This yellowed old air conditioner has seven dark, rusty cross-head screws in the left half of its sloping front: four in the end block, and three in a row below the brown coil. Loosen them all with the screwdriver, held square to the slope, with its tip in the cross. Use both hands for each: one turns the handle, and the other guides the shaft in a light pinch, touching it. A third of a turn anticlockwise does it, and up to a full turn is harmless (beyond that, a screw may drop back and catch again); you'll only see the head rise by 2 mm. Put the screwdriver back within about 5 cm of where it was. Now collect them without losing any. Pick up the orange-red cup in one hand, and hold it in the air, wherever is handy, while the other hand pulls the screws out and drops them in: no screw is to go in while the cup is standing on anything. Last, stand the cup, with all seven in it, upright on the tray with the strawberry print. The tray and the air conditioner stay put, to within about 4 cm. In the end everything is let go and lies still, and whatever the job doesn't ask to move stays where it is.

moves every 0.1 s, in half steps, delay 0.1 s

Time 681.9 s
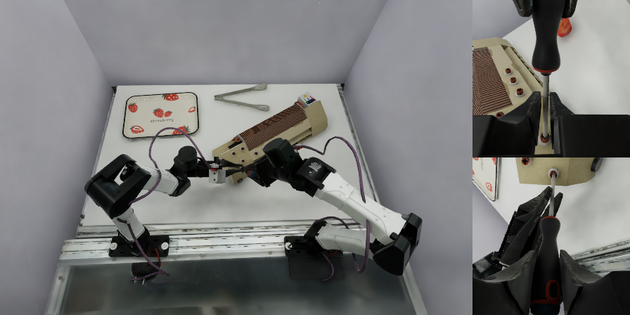C560 R515685347462575554546566441026 L511701356600506502499552415007

R510514489529426452490
R513514491533414443490
R517514492536408435490
R520512496537400429490
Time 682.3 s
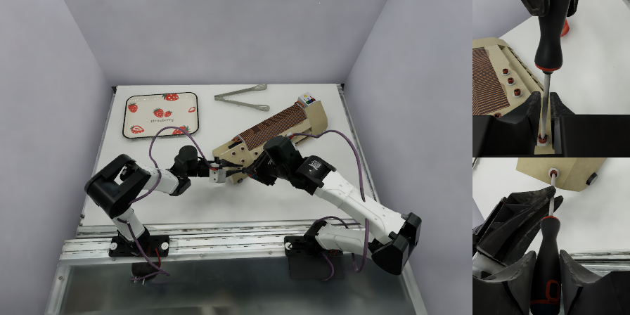C560 R516686346460574554569563465026 L512701356600506501498551414007

R524512500539396425490
R525510503541394420490
R528510506542392418490
R526506510545392417490
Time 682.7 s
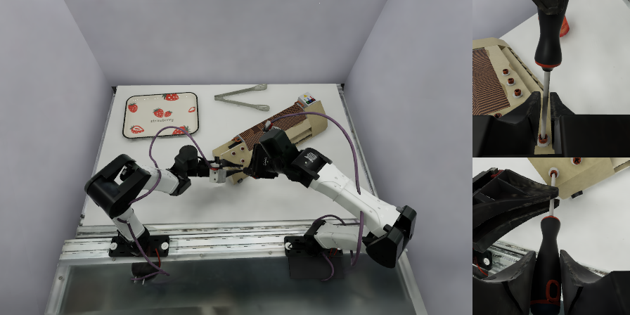C560 R517686347458577549591537519026 L512701356600506501498552414007

R527504513545394417490
R524500515547396418490
R522498519548396419490
R518496519548396419490
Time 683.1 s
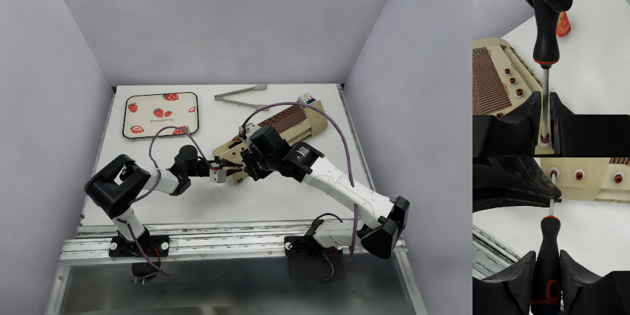C560 R517685347460580545575500567026 L512701357600506502499552415007

R514492522550396420490
R511490523550396420490 L500504496
R507488523552396421490 L500504496
R503486523551396422490 L500506496
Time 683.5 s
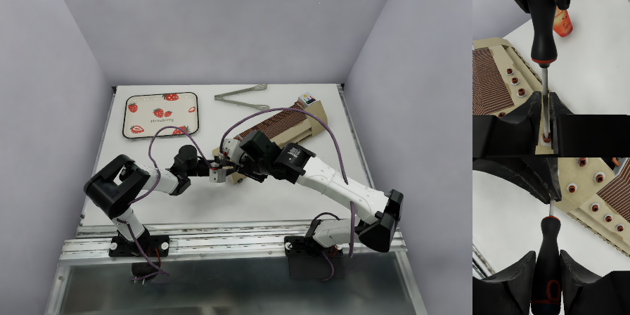C560 R517685348463582544535469588026 L512701357600506503499553415006

R498486523551396422490 L499506497
R495488520549400428490 L499506497
R491492514545404431490 L500506496
R493500506535428448490 L500508496
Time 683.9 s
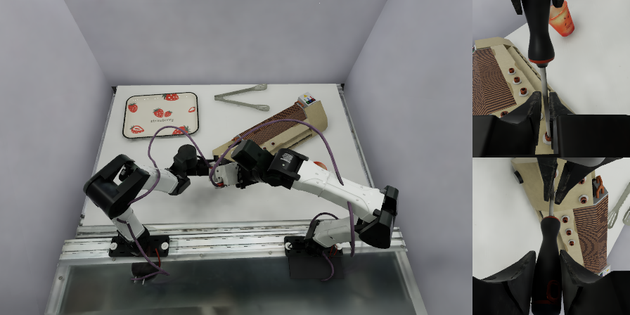C560 R517684348469584545470447579026 L511700358600505503500553415006

R496506500523448464490 L501508494
R501512494508478482490 L501508494
R506516492497500497490 L503508495
R512512488493506497490 L503508495499502502528
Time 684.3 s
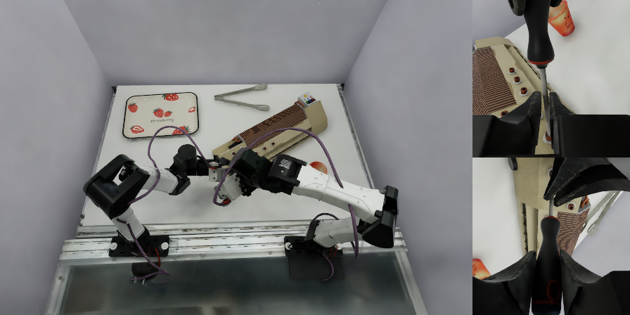C560 R516684348472583547446445563026 L511700358600505503500553415006

R518508484494506495490 L502506496499502502528
R521502479494504495490 L502502501500498500521
R522494475494502493490 L502490514506494496500
R522490472492508498490 L507486519507492494500
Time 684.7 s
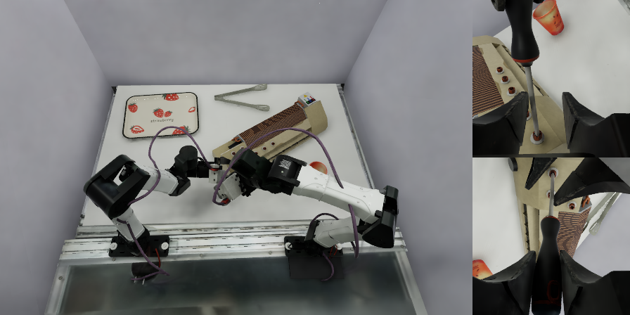C560 R516684348471583548448445565026 L511703355600508500496550413034

R519488469489514506490 L510488520507492494500
R515490463476538524490 L517490521507492494500
R510492459464558540490 L520488523507492494500
R505492456450580556490 L519486522507494494500
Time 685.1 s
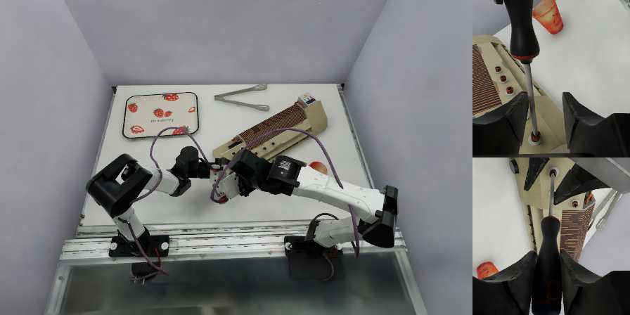C560 R516684347472583549454444569026 L512704355600508500496550413034

R501492459440594567490 L518482524506494496500
R496490465434606575490 L520474529507492494500
R500484476433616579490 L522472532507492494500
R497476483431620583490 L526476534506492496500
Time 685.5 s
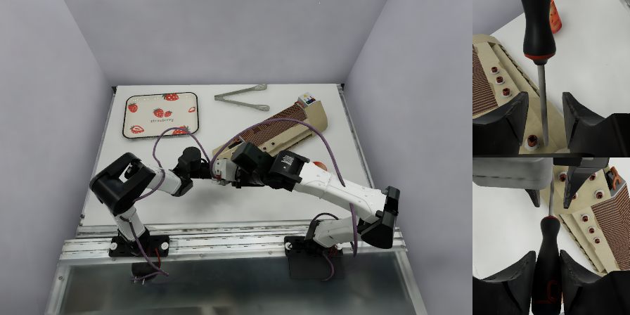C560 R516685344466584543510458590026 L514705355600509500495549413034

R493468490432624585490 L528480535503492497500
R495458502434626591490 L530482536503492497500
R495448506437628594490 L532480535504492495500
R500444513439630595490 L532480535504492495500
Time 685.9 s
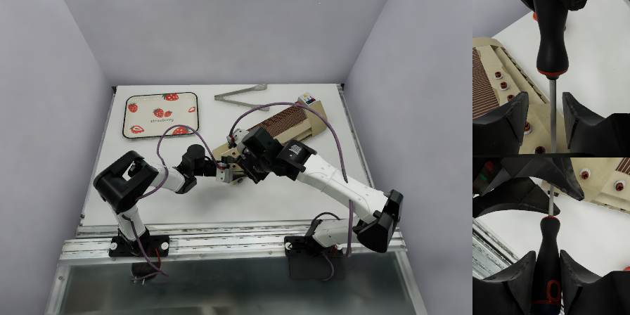C560 R517686346462583541571498570026 L517704357600509500495550413034

R504448515439632595490 L532478535504492495500
R512458526445630589490 L529474533504492495500
R517470525448624584490 L525474531505492494500
R520484509461592561490 L519476526504494495500
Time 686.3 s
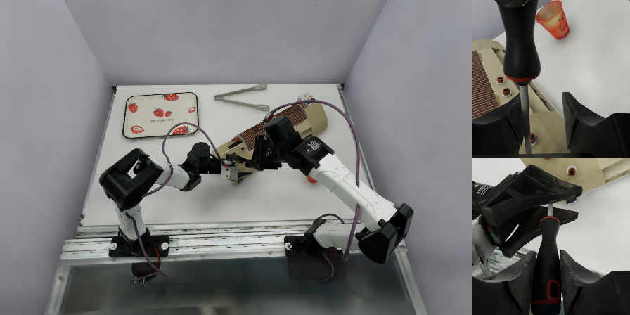C560 R519682351458578547590543509026 L521704359600508500496550414034

R523490502474564541490 L515480520504494495500
R519492498492526516490 L509480518504496495500
R518498495504500500490 L506480516504496495500
R514498493507492494490 L502478514504496495500
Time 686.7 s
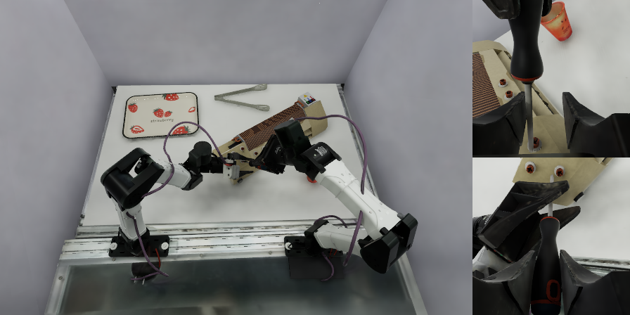C560 R522684353460577550579556476026 L522703360600508500496550414034

R510496492504492495490 L499478513504496495500
R511494490503496497490 L494476513504496495495
R511490490 L490474513504496495495
R511490490 L490474513504496495495
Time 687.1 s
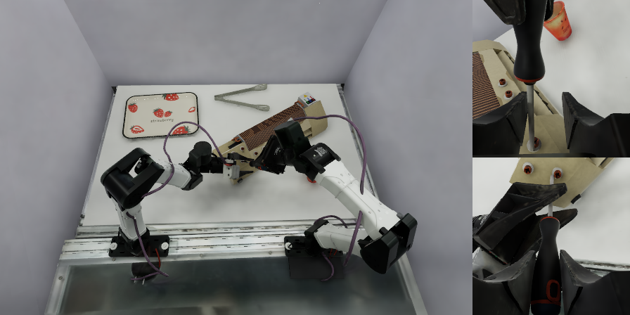C560 R523685353460577550581555479026 L522703360600508500496550414032

R510490492 L492474512504496495495
R510490492 L493474510504496495495
R510490492 L493474510504496495500
R509490495 L493474510504496495500
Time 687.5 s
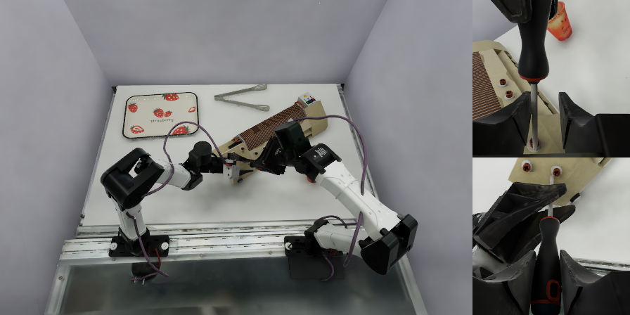C560 R523685352460577550581555480026 L522703360600508500496550414026

R506492496 L493476510504496495500
R503496499 L494480508504496495500
L494486508
L495492506
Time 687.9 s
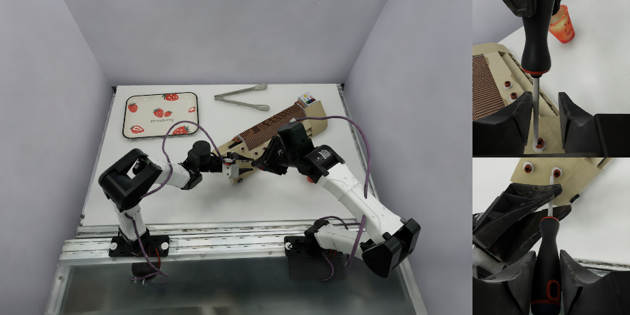C560 R524683352460576552581556481026 L522701360600507500497551414025

L497494507
L500494504
L500494504
L501494503
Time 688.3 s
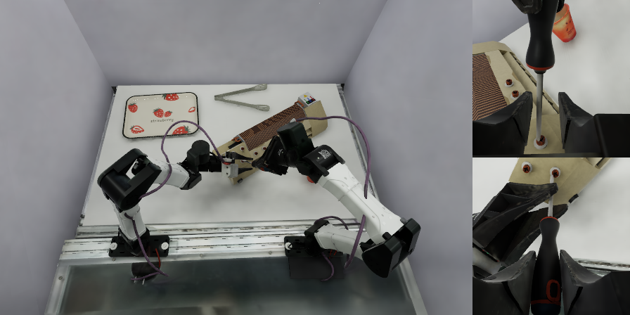C560 R524684352461576552581555480026 L521701360600507501497551414025

L501494503
R496498500 L501496503
R496496500
R498496499
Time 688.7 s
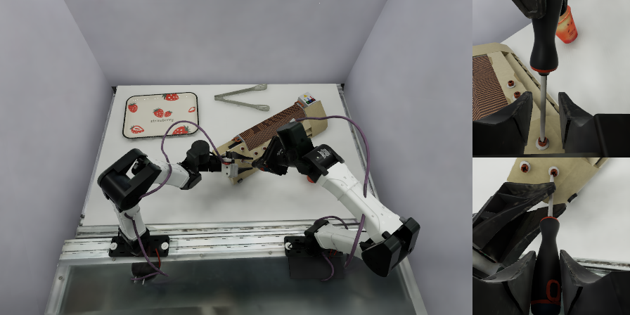C560 R524684352461577551581555480026 L521700361600506501498552415025

hold
hold
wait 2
R500502500 L500502500499502502495
R503504499 L499502502499502502495
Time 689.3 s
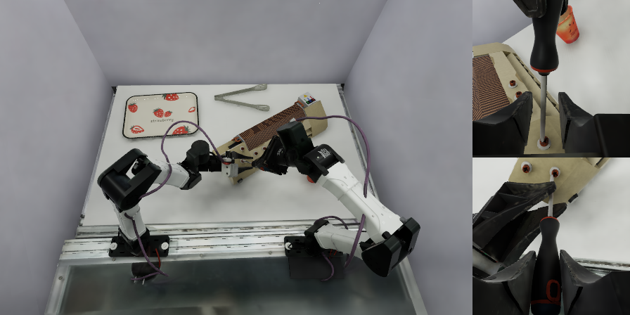C560 R524684352461576551581555480026 L521700361600506502499552415025

R504504500 L499502502499502502495
R504506500 L499502502499500502495
R506506501 L500502500499502502495
R506506501 L500502500499502502495
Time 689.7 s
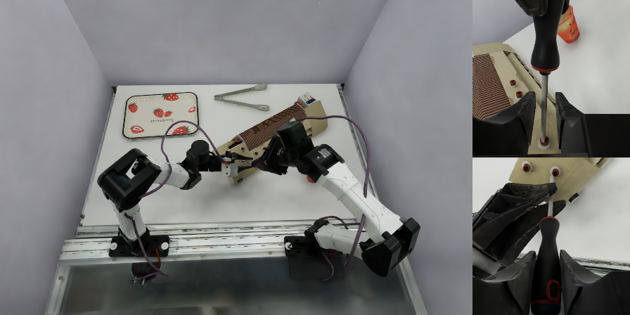C560 R524684352460576551581555480026 L521700361600506502499552415017

R504506500 L500502500499502502495
R504506500 L500500500500502500495
R504506500 L503498499500502500495
R504506500 L503496499503502499495
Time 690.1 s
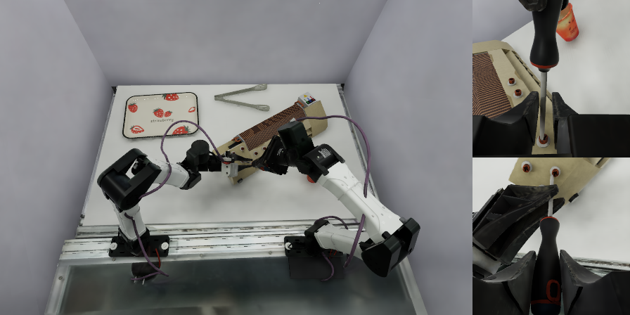C560 R524684352460576551581555480026 L521701361600507502499552414011

R504506500 L503496497503502499495
R504504502 L503496497503502499495
R502504501 L503496499500502500495
R501504503 L503496499498500499495
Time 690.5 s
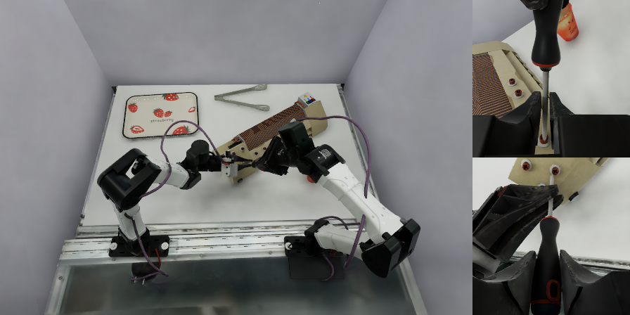C560 R524684352459576550581556480026 L520701361600507502498553415006

R501504503 L503496499498500499508
R501502503 L503496499
R501502503 L502496501
R501502503 L502496501
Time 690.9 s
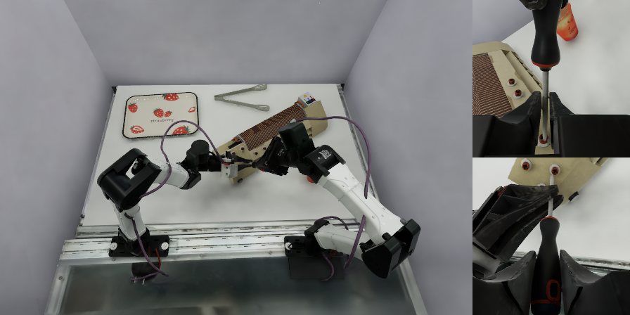C560 R524684351459576550581556480026 L520701361600507502498553415006

L502496501
R501502503 L502496501
L502494501
L502494501
L502496501
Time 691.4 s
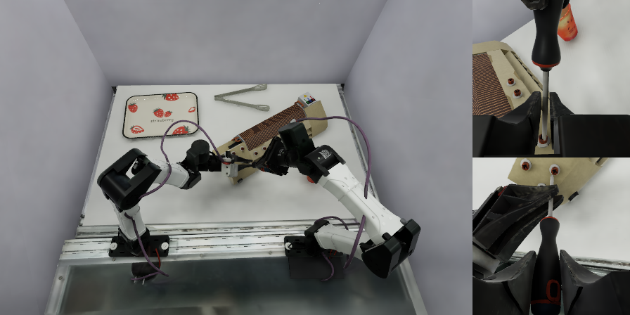C560 R525684351459576550581556480026 L521701361600507502498552415007

L502496501
L502496501
L502494501
R503502503 L501496503
L501496503
L501496503
L502496501501500498508
L499496502
L500496500
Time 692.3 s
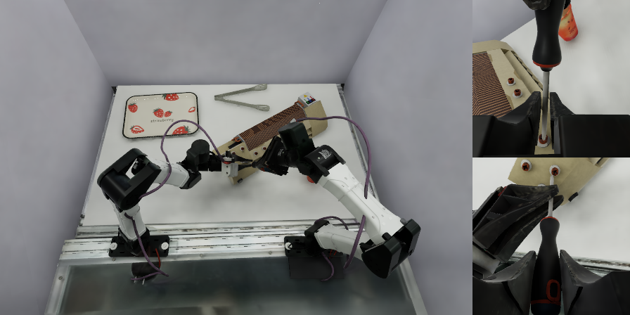C560 R525684352460576551581556481026 L521701361600507502498551414007

hold
L501496498
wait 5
L503498499
L504500500
L504500500
R503504499 L505502503
R503504499 L505502503
R503504499 L505502503
R503504497 L504502502
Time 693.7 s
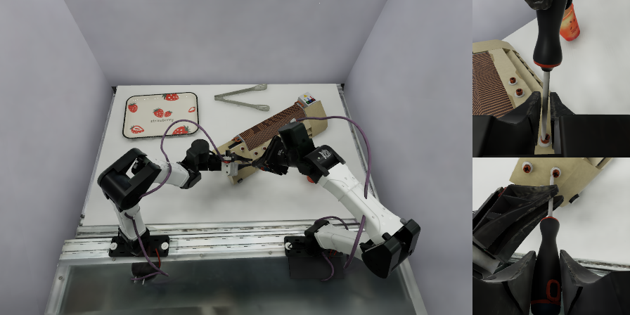C560 R524684352460576551581556481026 L521701362600507503499552414007

R503504497 L504502502
R502504496 L504502502
R502502496
R500502496
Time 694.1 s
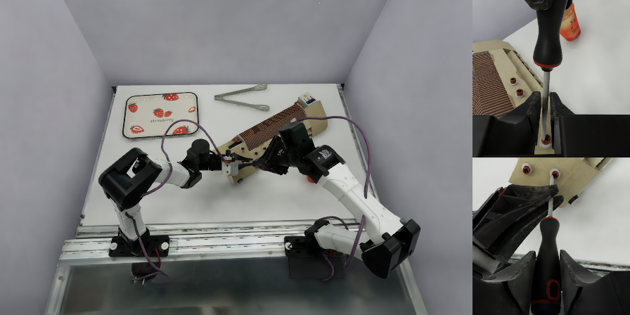C560 R525684352460576552581556481026 L521701362600506503499552414007

R500502496
R500502496
R500502496
R500502496
R500502496
R500502496
R500502496
R500502496
R500502496
R500502496
R500502496
R500502496
R500502496
R500502496
R500502496
R500502496
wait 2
L501502498
R502502496
R502504496 L503502499
R503504497 L503502499
R502502496
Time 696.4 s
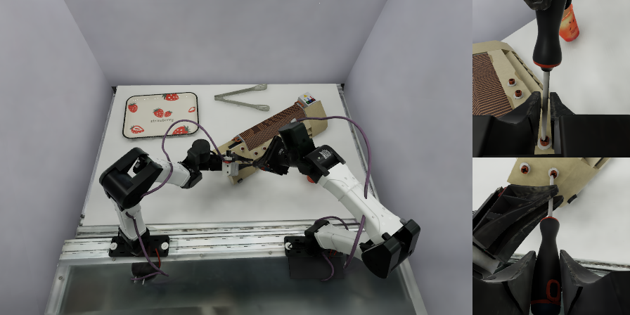C560 R525684352460576551581555480026 L521701362600507502498551414007

hold
hold
hold
R501500498
R502500501 L500498504
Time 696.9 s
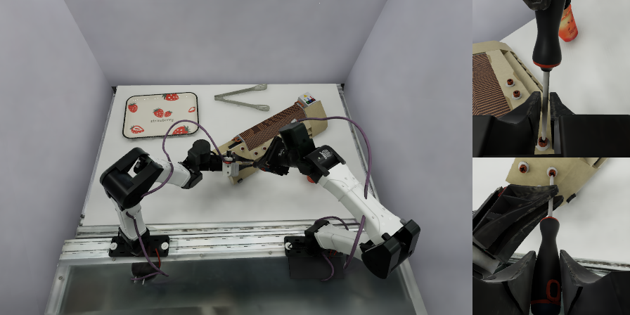C560 R525684352460576551581555480026 L521701362600507501498551414007

R501502503 L499500506
R500504504 L498502508
R498506504 L498504508
R497506505 L498504510
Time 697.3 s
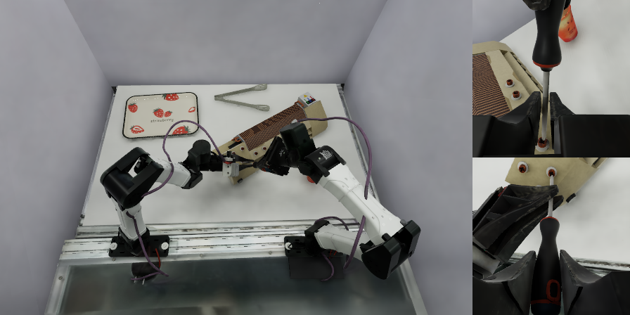C560 R526685352460576551581556480026 L522702361600507501498551414007

R497506505 L496504509
R495506506500498500490 L495506511
R495508506 L495504511
R494508508 L494504508
